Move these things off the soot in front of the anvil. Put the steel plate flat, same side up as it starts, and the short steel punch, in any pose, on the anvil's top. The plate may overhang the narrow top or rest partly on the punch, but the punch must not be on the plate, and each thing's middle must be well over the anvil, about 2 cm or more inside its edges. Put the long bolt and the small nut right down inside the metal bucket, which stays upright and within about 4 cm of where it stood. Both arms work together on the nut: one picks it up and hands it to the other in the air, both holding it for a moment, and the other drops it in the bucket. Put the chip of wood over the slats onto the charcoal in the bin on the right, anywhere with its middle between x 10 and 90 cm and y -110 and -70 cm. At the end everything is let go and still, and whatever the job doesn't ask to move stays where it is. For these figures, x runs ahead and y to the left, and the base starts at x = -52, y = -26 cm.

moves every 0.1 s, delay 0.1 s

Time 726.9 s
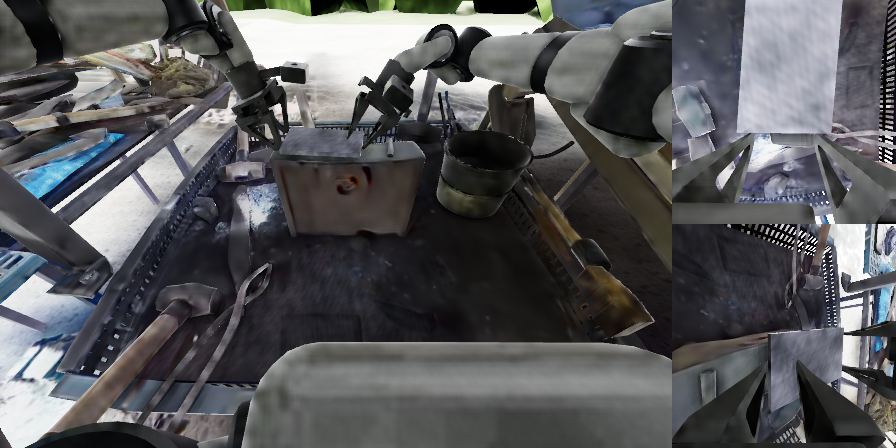C547 R510562359446580472416448515034e569519301 L473564367536593496491499400073e434508280

R471486493500497509500e498502502 L537497492500509495500
R471486493500497509500e498503503 L538497492500510495500
R472484492499497510500 L538496492500510495500
R472485492499497510500 L538497492500510495500
R472485493500497509500 L538497492500510495500
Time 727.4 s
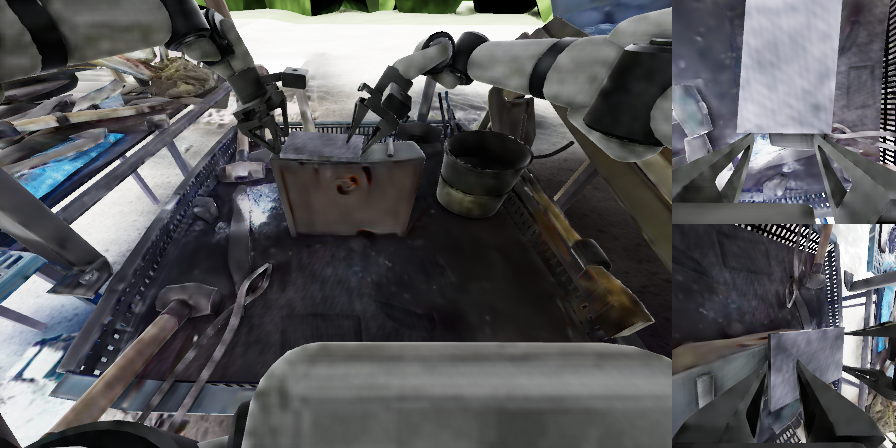C547 R510564359446580472416448515034e570520301 L472566366536593495491498400073e434508280

R471485493500496509500 L538497492500510495500e509497505
R471485492500496509500 L538497492500510495500e509496505
R500500500500500500500 L500500500500500500500
R500500500
R497499499 L504499500
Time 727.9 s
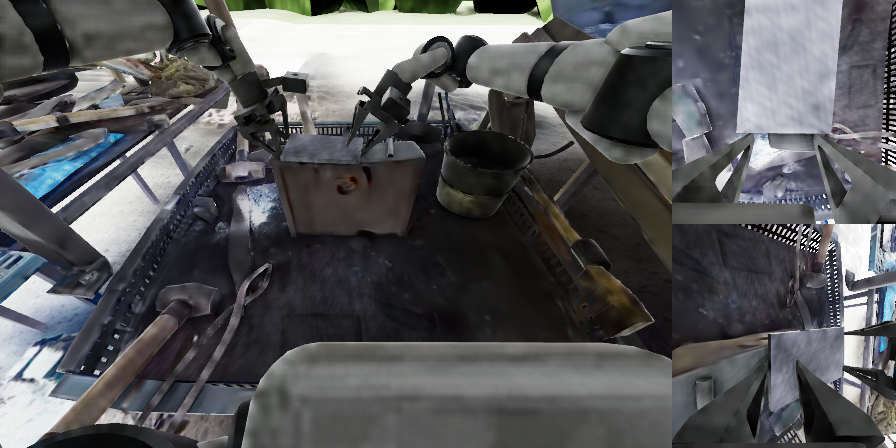C547 R510566359446580472416449515033e570521302 L472568366536593495492498400073e435508280

R496497499 L505498499
R499497499 L503499500
R501497498 L500498500
R501497498
R503494498 L498496501
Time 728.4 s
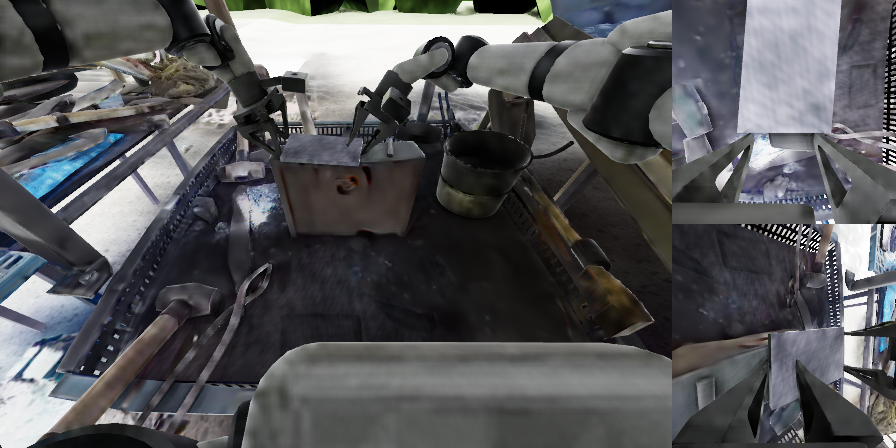C547 R510566358446580472416448515032e571520301 L472568367536593496491499400073e435508280

R506491498 L495493501
R505493498 L496494501
R503496499 L500495500
R500498499 L502497500
R499498499 L502498499
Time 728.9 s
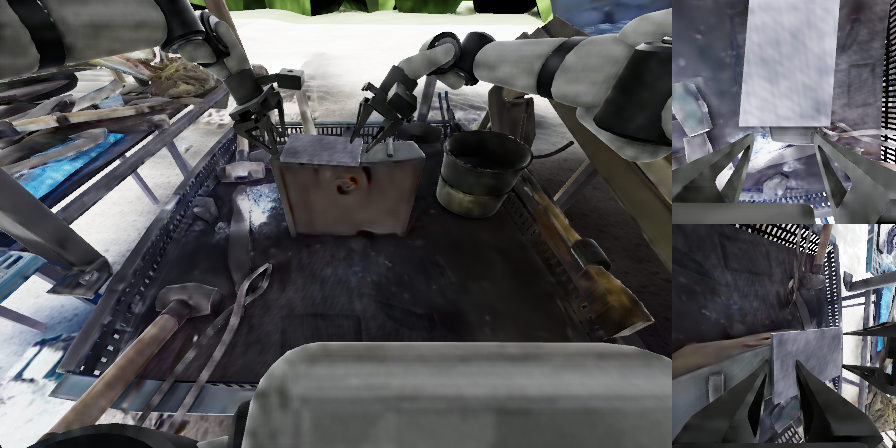C547 R512564358445579473416447515032e572520301 L470567367537593495491498400073e435508280

R499498499 L501498499
R500498499 L502498500
L502498499
L501498500
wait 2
R505484496 L495484499
R511469493 L489469499
R515460491500501500521 L485459498
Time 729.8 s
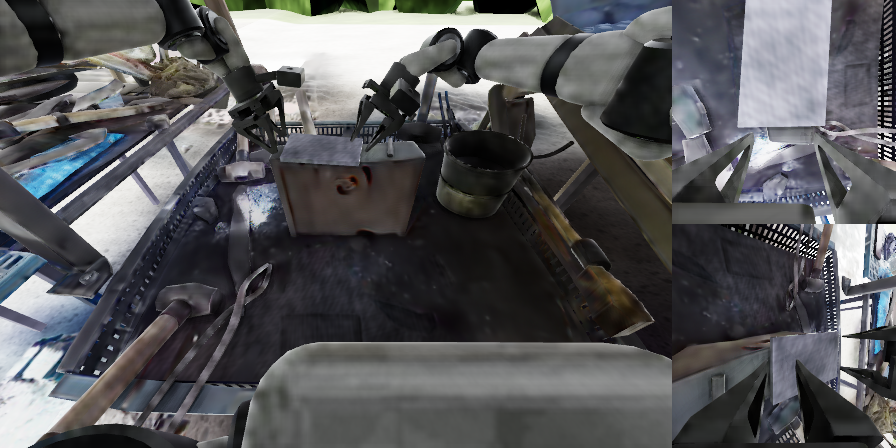C547 R513558356446579471416447514032e574517299 L470562366537593493489497401073e435506279

R515462488500501500521 L482460494
R515465483500501500534 L481465488
R515467480500501499524 L480466486
R511480489501502499513 L488477492
R505492498 L496491498
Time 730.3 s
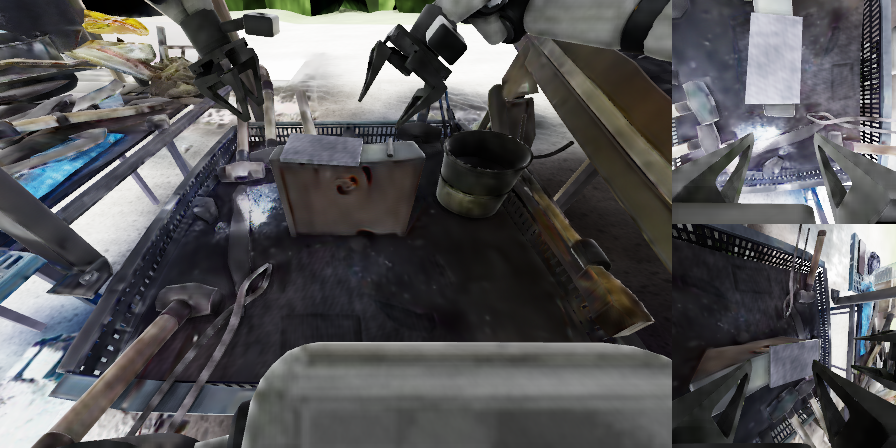C547 R520541348446580473416447513074e582509292 L462545362536593495490499400073e434502274

hold
R499503501
R499501501
hold
hold
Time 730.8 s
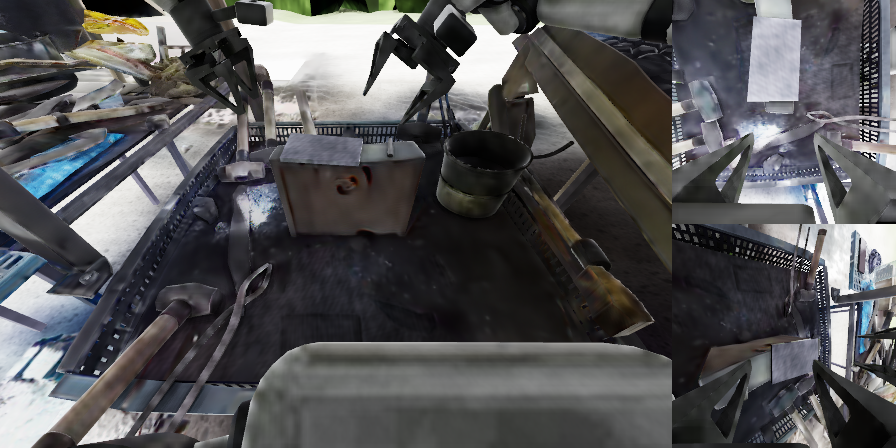C547 R520542348446579473416448514074e582508290 L462544362537593496490499400073e434501272

hold
hold
hold
hold
hold
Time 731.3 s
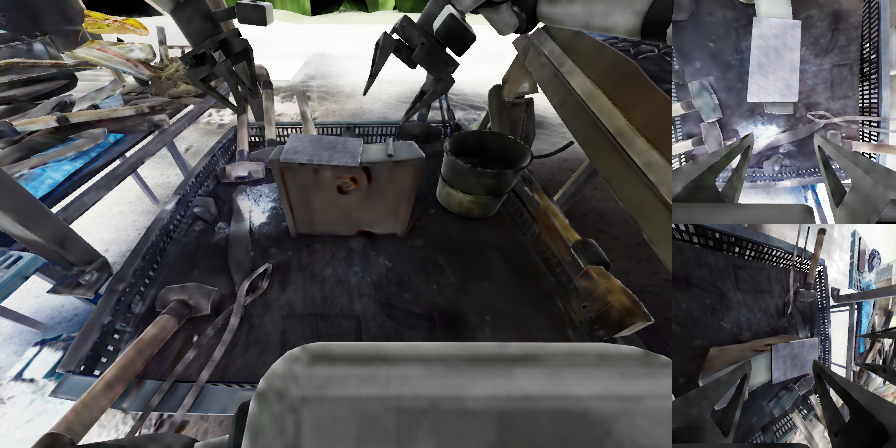C547 R520542348446580473416448514074e582508290 L462544362537593495490499400073e434501273

hold
hold
hold
hold
hold
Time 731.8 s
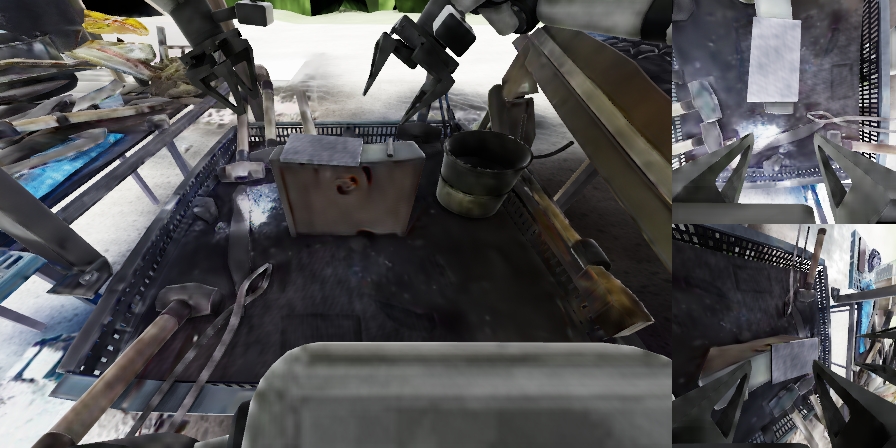C547 R520542348446580473416448514074e582508290 L462544362537593495490499400073e434501273

hold
hold
hold
hold
hold
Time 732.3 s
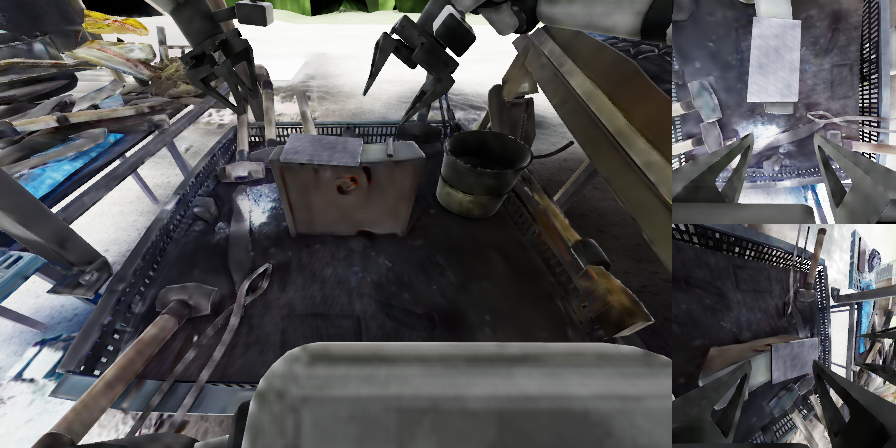C547 R520542348446580473416448514074e582508290 L462544362537593495490499400073e434501273

done
